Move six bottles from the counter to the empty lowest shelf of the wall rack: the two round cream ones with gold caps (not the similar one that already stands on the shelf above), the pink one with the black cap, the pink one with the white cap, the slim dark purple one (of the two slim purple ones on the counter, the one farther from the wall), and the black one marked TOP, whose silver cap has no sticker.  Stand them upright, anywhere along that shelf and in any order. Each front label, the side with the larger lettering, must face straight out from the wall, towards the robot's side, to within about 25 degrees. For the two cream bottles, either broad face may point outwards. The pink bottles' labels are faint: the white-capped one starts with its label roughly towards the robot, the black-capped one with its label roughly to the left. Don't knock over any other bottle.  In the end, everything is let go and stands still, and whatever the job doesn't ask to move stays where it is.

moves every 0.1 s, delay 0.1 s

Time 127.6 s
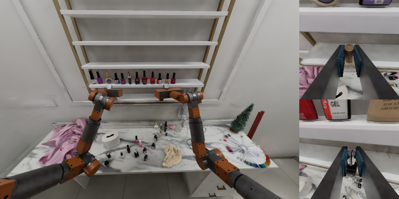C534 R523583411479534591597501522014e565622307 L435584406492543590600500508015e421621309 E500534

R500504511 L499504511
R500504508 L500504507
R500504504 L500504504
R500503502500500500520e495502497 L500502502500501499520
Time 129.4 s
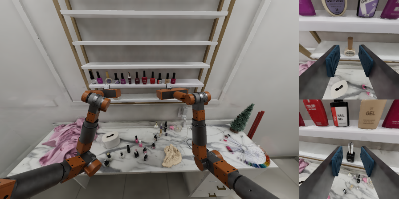C534 R525577401479534592597501522033e563622306 L435579396493543590600499508034e422621309 E500534

hold
hold
hold
L504513502500503502500e493508494
L517549503497510507500e476528479
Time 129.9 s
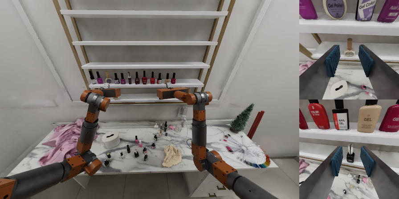C534 R526577401479534592597501522033e562622305 L436578396494542591600499507034e421622308 E500534

L532596495493519511500e458546459
L541632476489525511500e445554440
L543645453485527508500e443548432
L537629440484523504500e451534438
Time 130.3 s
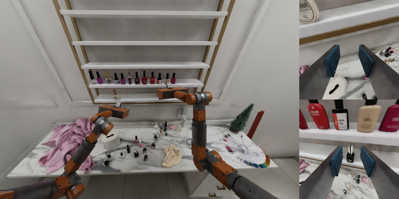C534 R526577401479534592597501522033e562622305 L452620391515552584596511475034e405638291 E500534

L521584452489514501500e469518458
L506535479495505501500e487507482
L500507496
hold
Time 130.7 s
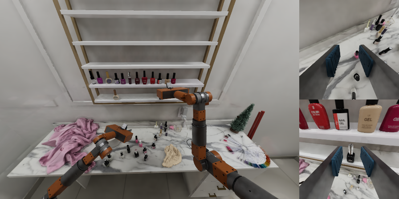C534 R526577401479534592597501522033e562622305 L459651375528564572590509457034e393646275 E500534

hold
hold
L505517499498503500500e493500498
L512553495493509499500e481499494
L510578489489511498500e473498492
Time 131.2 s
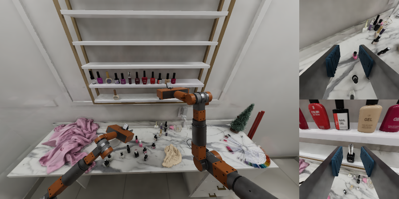C534 R526577401479534592597501522033e562622305 L463655376532564570588507453034e392646275 E500534

L502565489490507498500e478497494
L498528495495503499500e491499498
L498506499
hold
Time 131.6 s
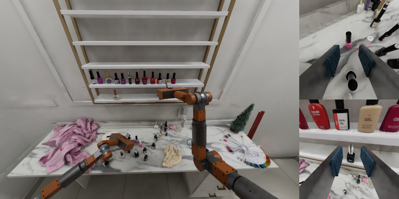C534 R526577401479534592597501522033e562622305 L464677371539571558584499445034e384645272 E500534

hold
hold
L503503504
L506505508
L506506509
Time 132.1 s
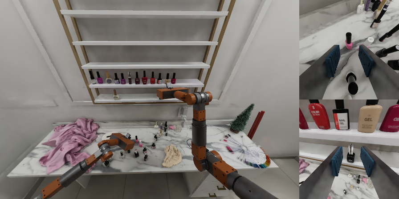C534 R526577401479534592597501522033e562622305 L464677372539571558583499445034e385645272 E500534

L506506509
L506506508
L506506508
L506506509
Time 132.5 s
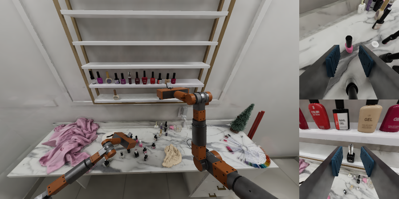C534 R526577401479534592597501522033e562622305 L467680377539571559584500445034e388645275 E500534

L506506509
L506507509
L506506509
L506506508
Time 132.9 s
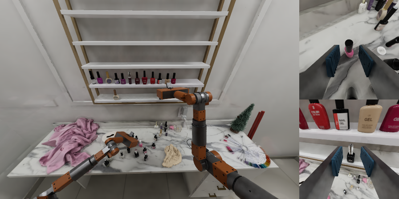C534 R526577401479534592597501522033e562622305 L470683381539571559584500445034e391644278 E500534

L506506508
L505505508
L504504507
L502502503500500500474
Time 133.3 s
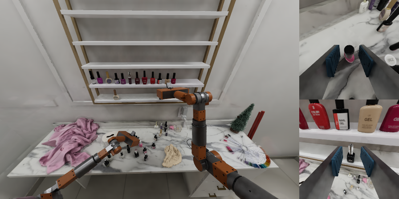C534 R526577401479534592597501522033e562622305 L472685384539571559584500445034e394644280 E500534

L501501500500500500474
L500501500500500500484
L500500500500500500494
L500500500500500500494
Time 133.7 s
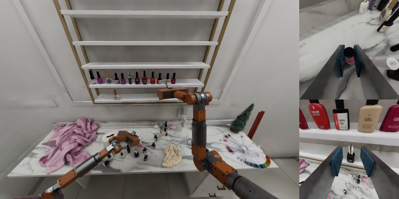C534 R526577401479534592597501522033e562622305 L472686385539571559584499445015e395644280 E500534

L500500500500500500494
L501495502500496500490
L502491503500493500490
L505491503500490500490
L507493505500486500490
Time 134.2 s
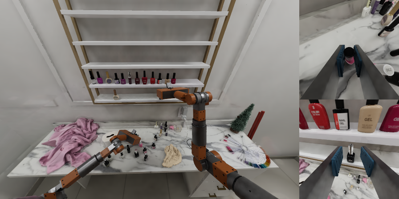C534 R526577401479534592597501522033e562622305 L472682387534571562587501451015e400645280 E500534

L510496506500485499490
L510497507500485499490
L509499507500485500490
L510500507500485499490
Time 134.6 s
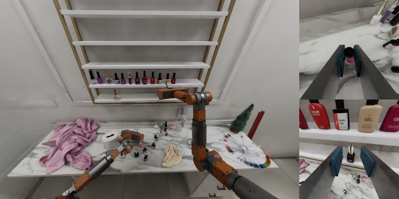C534 R526577401479534592597501522033e562622305 L475680390519570569596501473015e415646278 E500534

L510502507500486499490
L509504507500486500490
L507506505500488500490
L506508503499491499490
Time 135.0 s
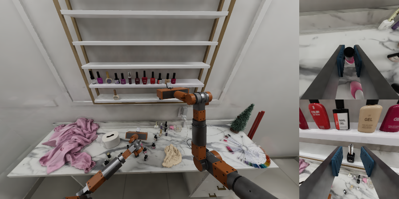C534 R526577401479534592597501522033e562622305 L478683392505570571600501493015e429645277 E500534

L503508501499496499490
L501506500
L500503500500500500520
L500501500500500500520
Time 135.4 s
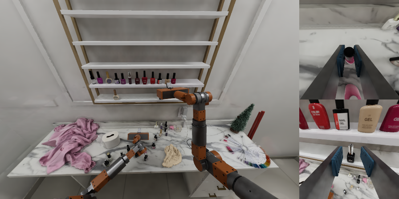C534 R526577401479534592597501522033e562622305 L479686393500571570600500501018e434643277 E500534

L500500499500500500513
hold
hold
hold
